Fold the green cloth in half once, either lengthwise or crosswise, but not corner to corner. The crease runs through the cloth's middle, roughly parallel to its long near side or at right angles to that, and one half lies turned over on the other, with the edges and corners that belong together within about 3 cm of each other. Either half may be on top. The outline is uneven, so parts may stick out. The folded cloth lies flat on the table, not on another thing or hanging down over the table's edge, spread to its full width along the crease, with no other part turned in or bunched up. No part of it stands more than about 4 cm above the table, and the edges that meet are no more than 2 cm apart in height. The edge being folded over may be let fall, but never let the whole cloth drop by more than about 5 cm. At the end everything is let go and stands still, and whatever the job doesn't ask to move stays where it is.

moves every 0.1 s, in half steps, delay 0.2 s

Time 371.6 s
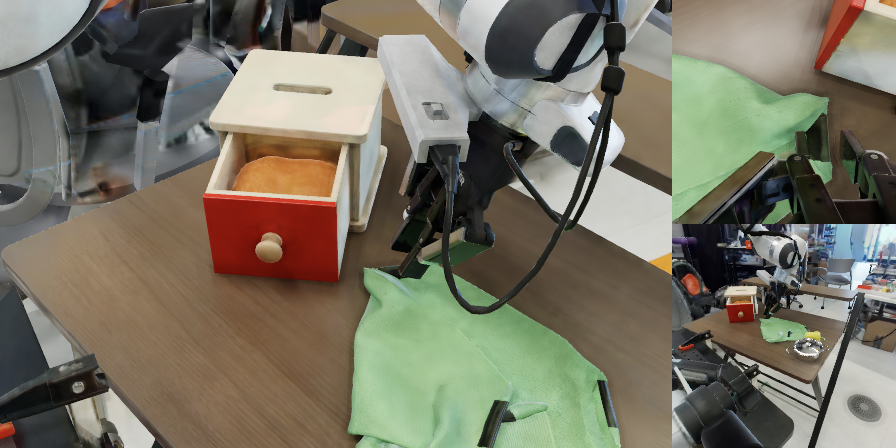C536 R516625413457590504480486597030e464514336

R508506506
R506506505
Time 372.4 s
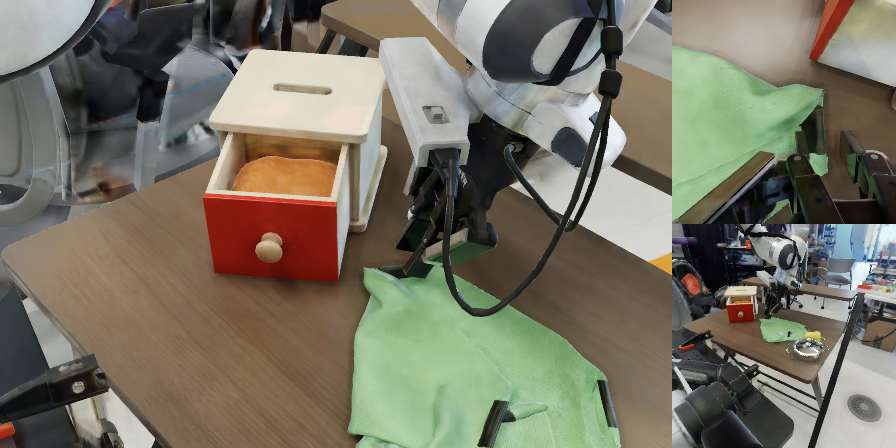C536 R518626414459591505480486597030e464515336

hold
R499500496
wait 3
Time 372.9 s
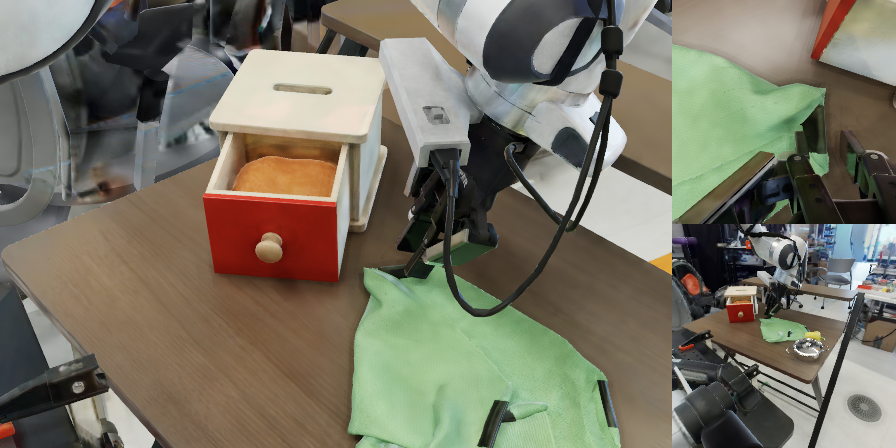C536 R518626414459591505480486597030e464515336

hold
hold
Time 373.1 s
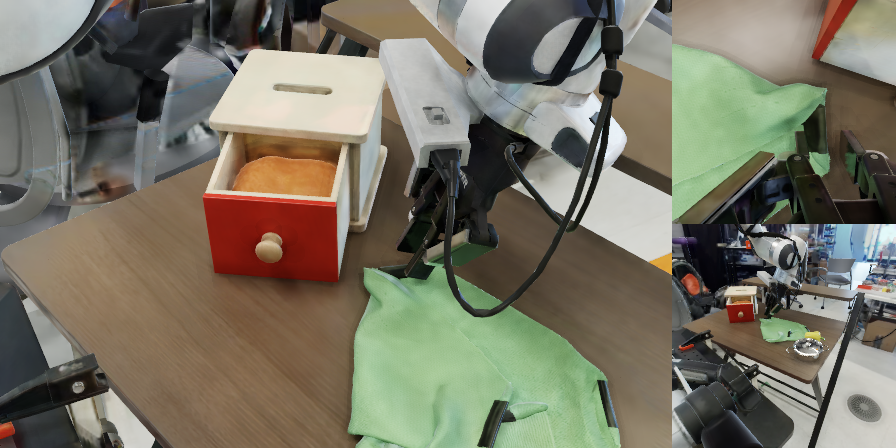C536 R518627414459591505480486597030e464515336

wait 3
R500496500
R500496500
R500496500500500500470
R500496500500500500470
R499496498500500500473
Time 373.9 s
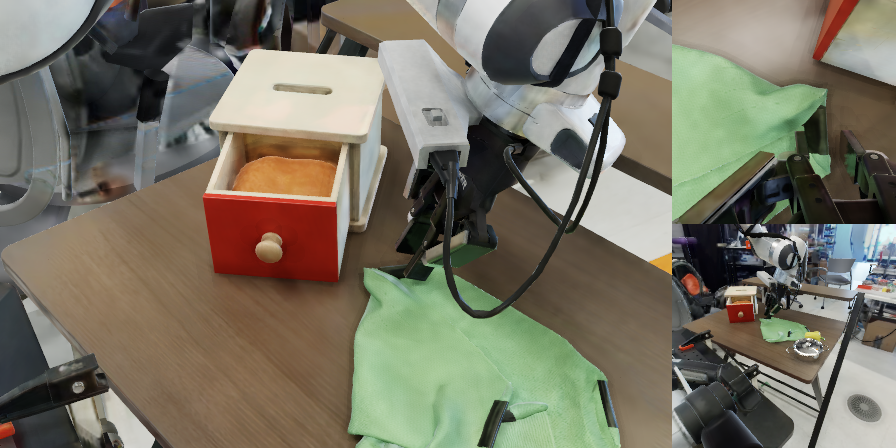C536 R518627414459591505480486597029e464515336

R499498498500500500483
R498498499500500500492
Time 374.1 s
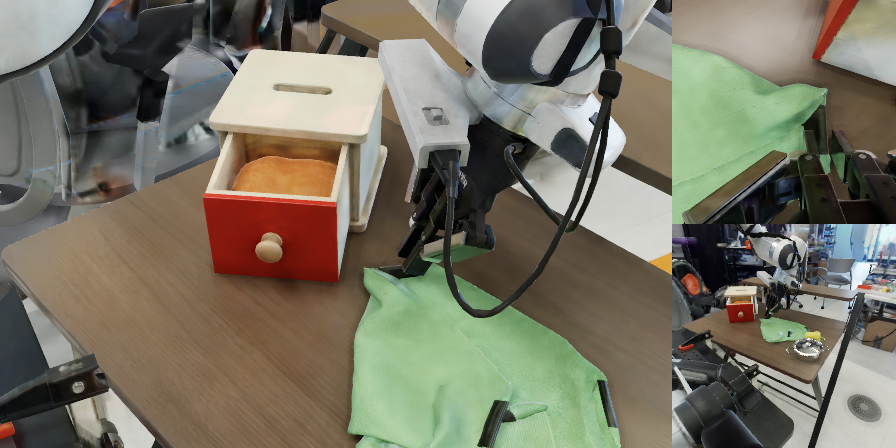C536 R518627414459591505480486597013e464514336

R498500499500500500492
R499500498500500500492
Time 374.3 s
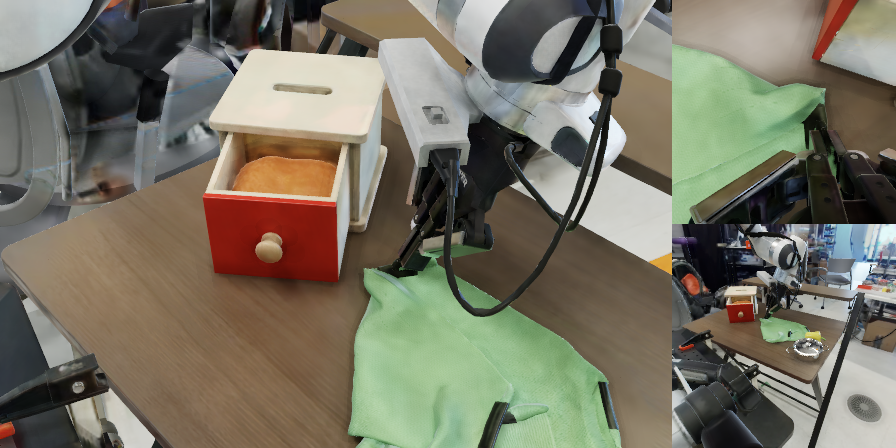C536 R518626414459591505480486597008e464514336

hold
hold
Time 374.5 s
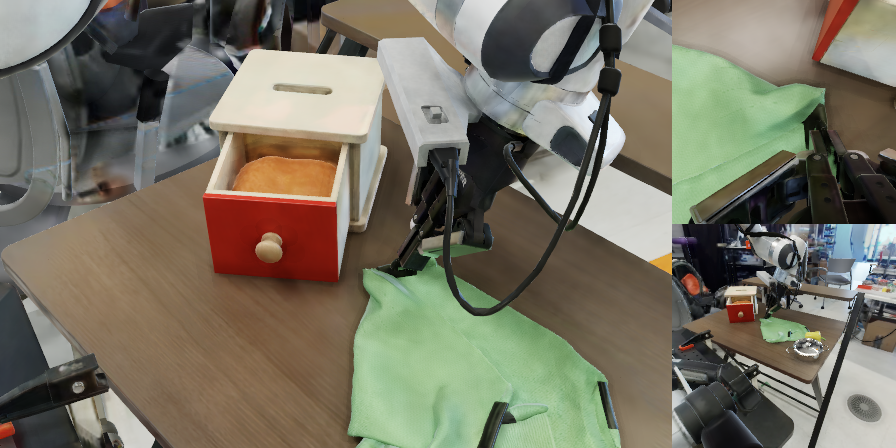C536 R517626414459591505480486597008e464514336

hold
hold
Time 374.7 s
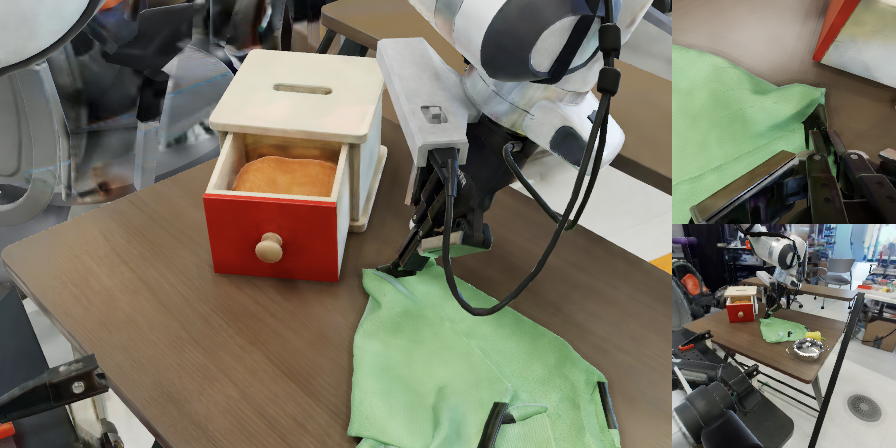C536 R517626413459591504480486597008e464514336

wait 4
R498472499504500486492
R496442495508500472492
R490416480513502469492
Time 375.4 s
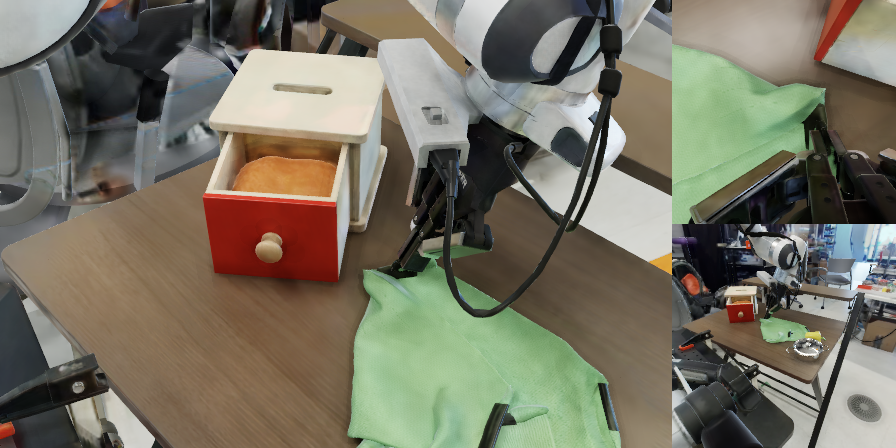C536 R518626414460592505480486597008e464513336

R481396464514506471492
R476392442514508477492
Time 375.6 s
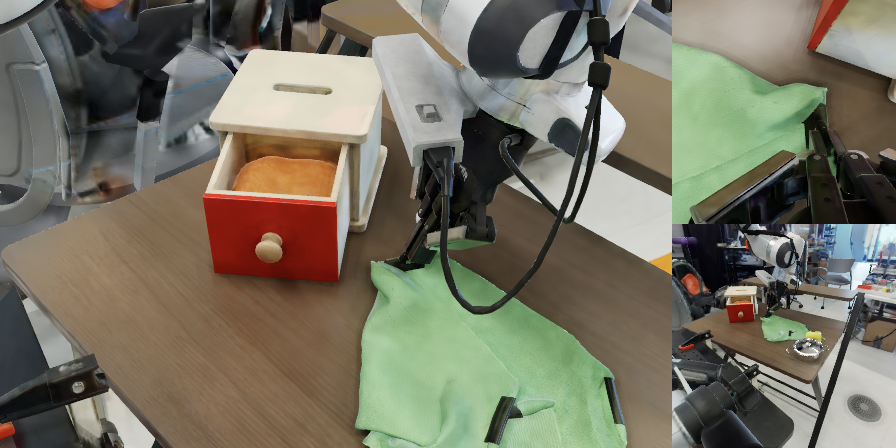C536 R519624415467594509479484596008e463508334

R474396430514508483492
R473406425515510489492
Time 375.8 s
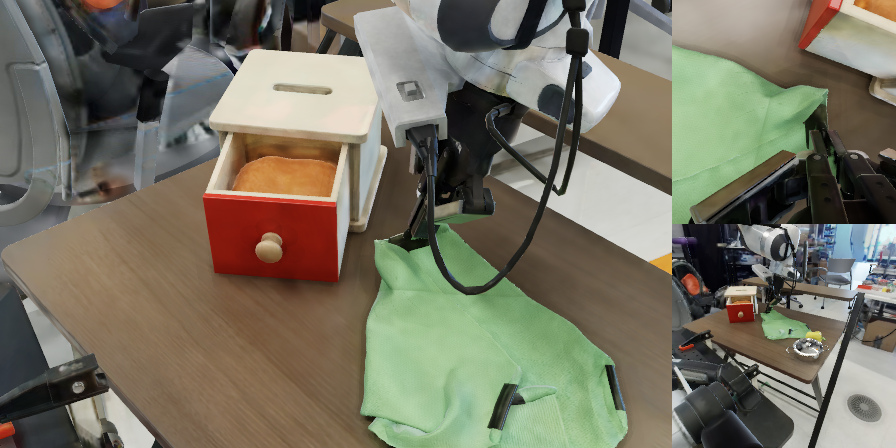C536 R520617415475596513478481596008e461497331

R473412427517510495492
R477420425518512497492
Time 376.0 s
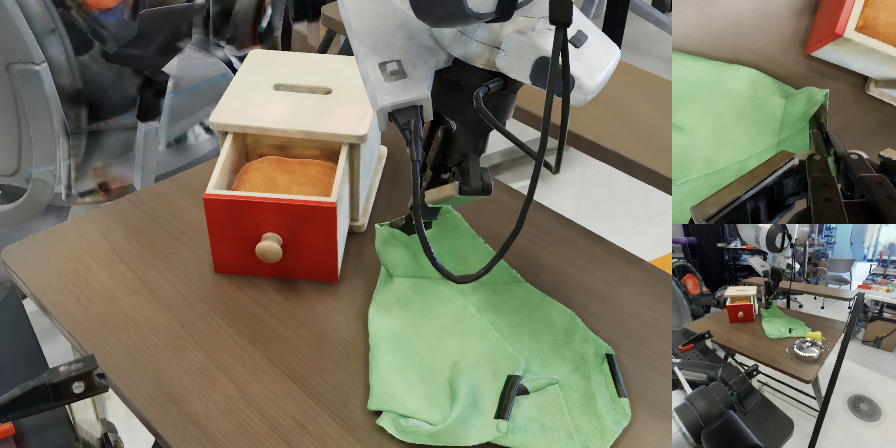C536 R519609410480597517479479596008e458487325

R481424424520512496492
R482436420520512496492
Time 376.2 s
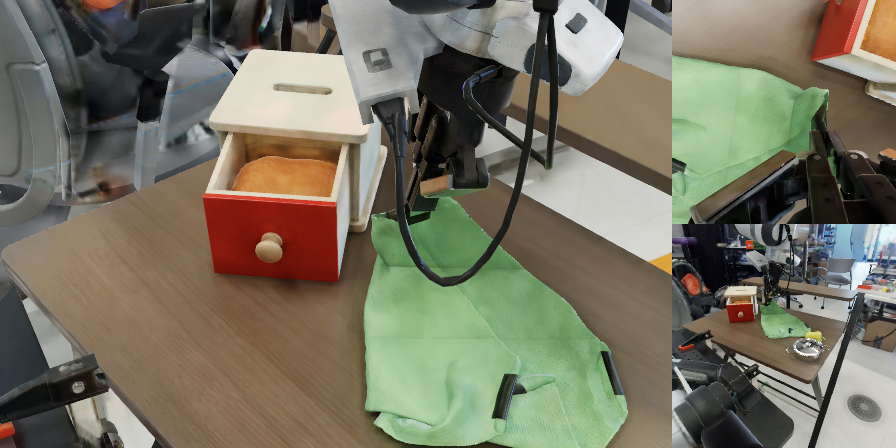C536 R518604405482596521481476595008e455480320

R482446415518514499492
R483464411516512499492
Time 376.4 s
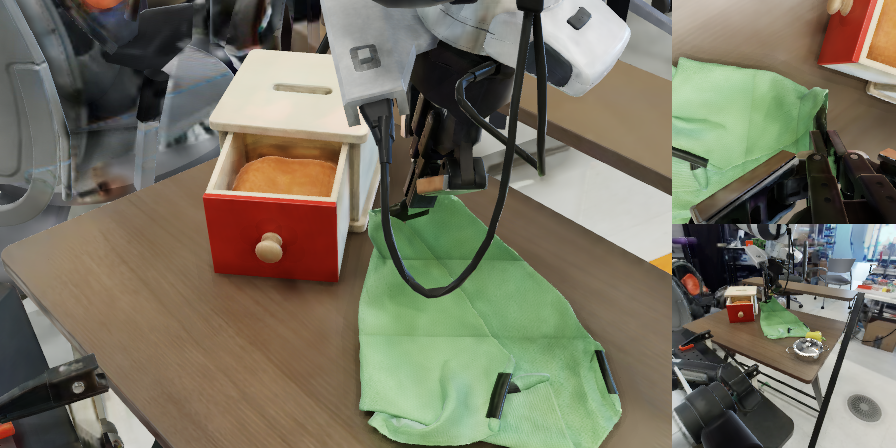C536 R517599399484595525483472595008e452474315

R488478412516512499492
R491500417515512500492
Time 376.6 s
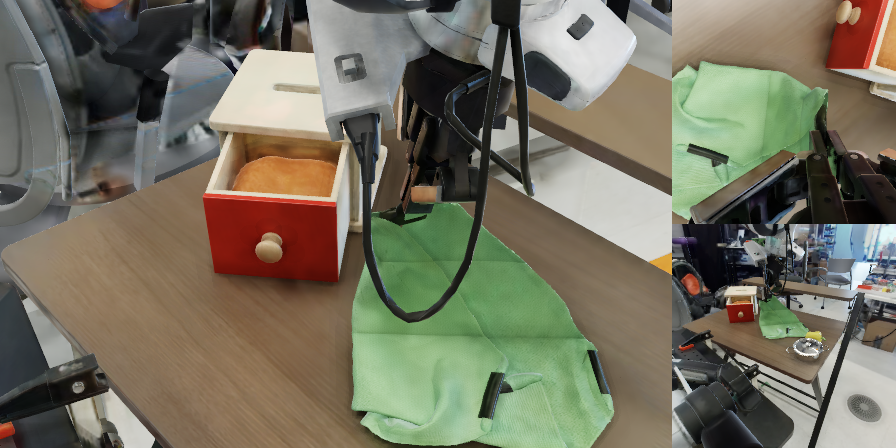C536 R516596392485595529486469594008e448469310

R493514423515510500492
R496532432513510502492
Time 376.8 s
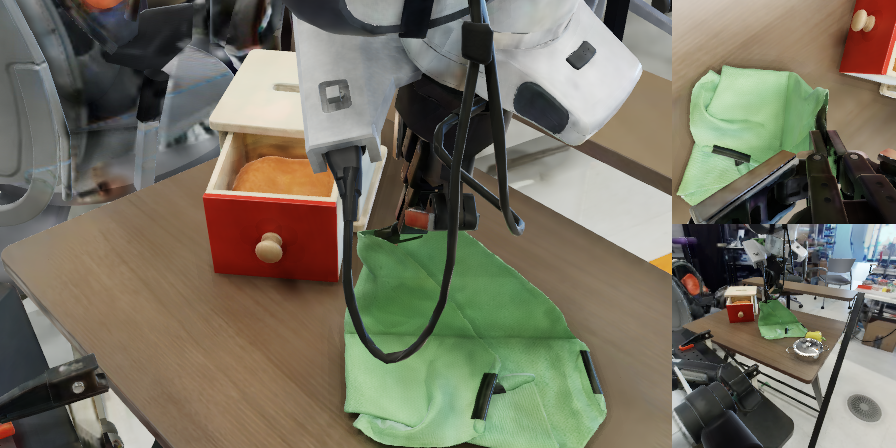C536 R515596384486594532489466594008e446466306

R501542443513512502492
R505546456511514503492
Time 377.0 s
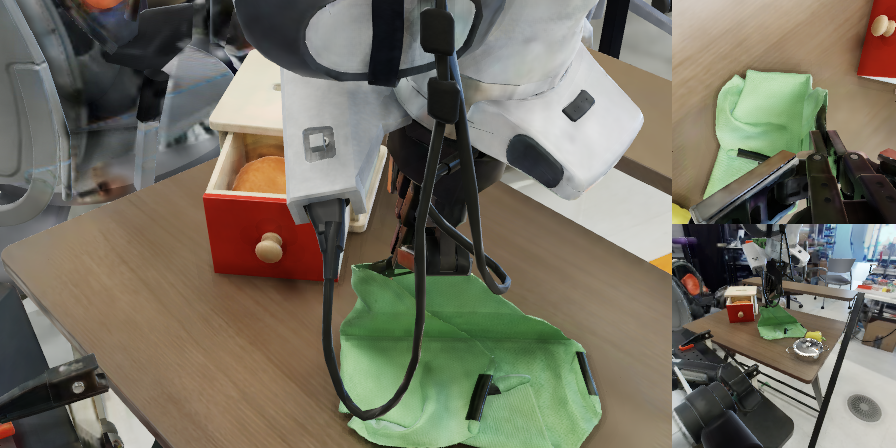C536 R513598377486593534492465593008e444465303

R510544472511514503492
R515540487511512503492
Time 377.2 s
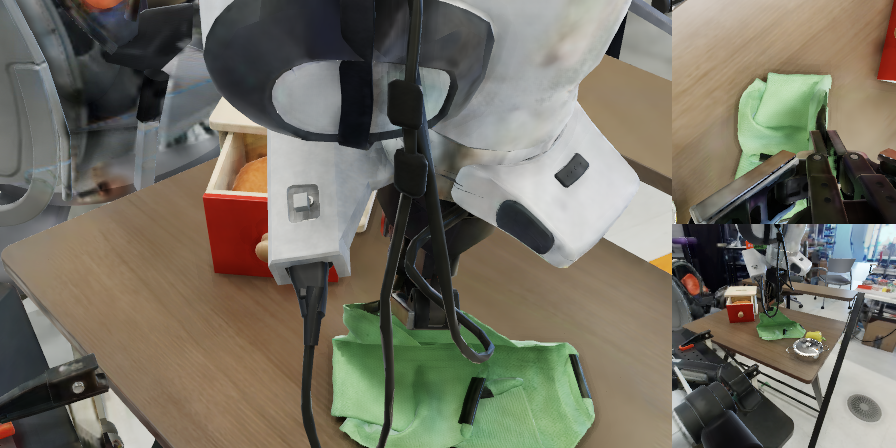C536 R512602370487593535494464593008e445465300

R520526502511508501492
R521522508511508501492
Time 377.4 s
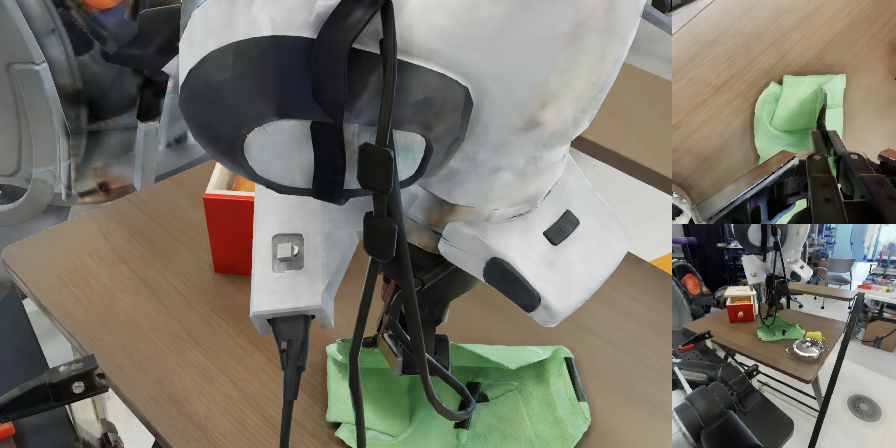C536 R511606366487592536498463593008e446465299

R524518511509510503492
R524518511509510503492
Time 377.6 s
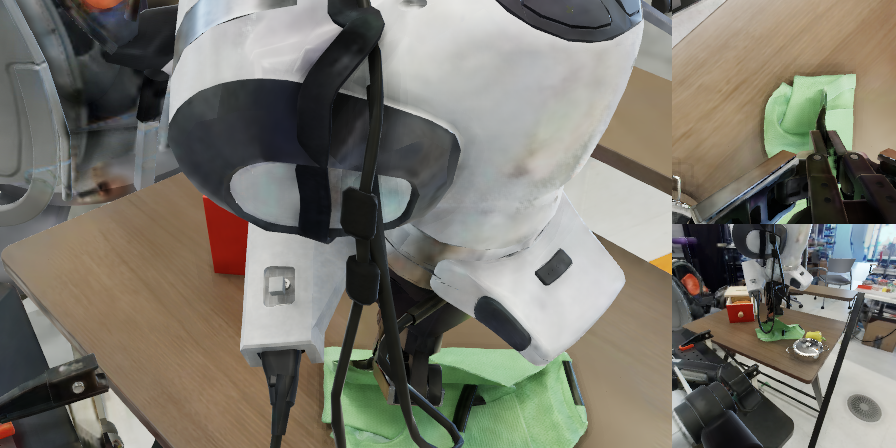C536 R510609364487592537499463593008e447466298

R526516509509510503492
R526516509509510503492
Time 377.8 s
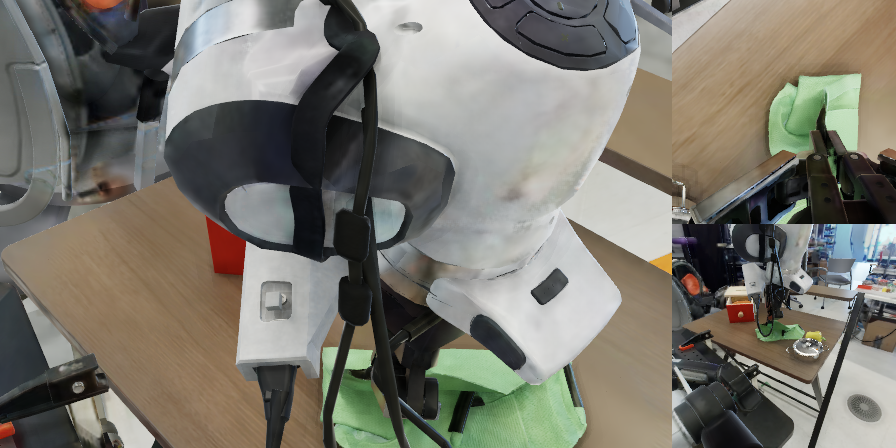C536 R510610363487592538501462593008e448467297

R526516509509510503492
R526516509509510503492
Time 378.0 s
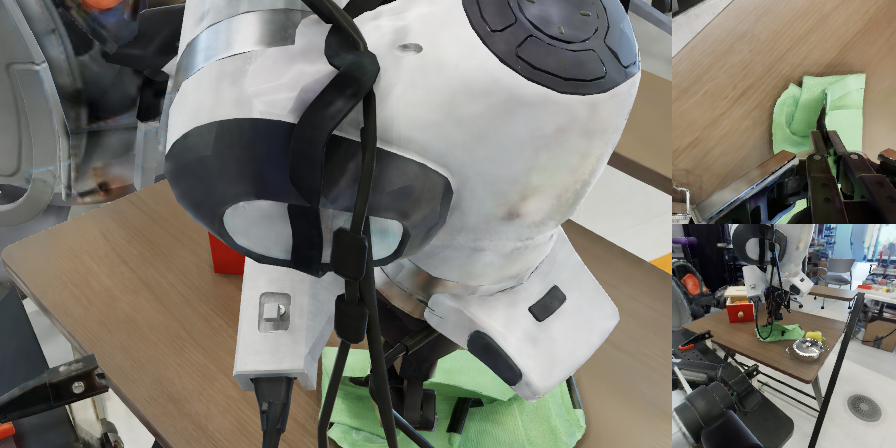C536 R510611363486591538503462592008e449468296

R528516508507510502492
R526510511507508502492
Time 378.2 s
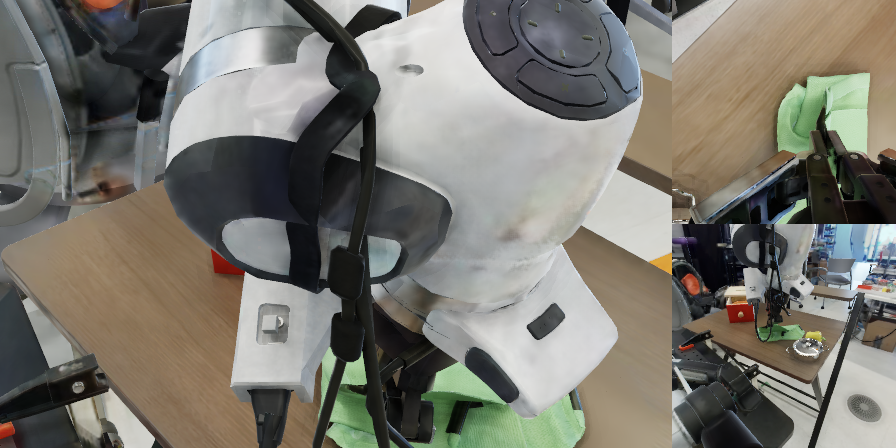C536 R510613362486591539505461592008e449469296

R527506515506506500492
R528500516508506500492
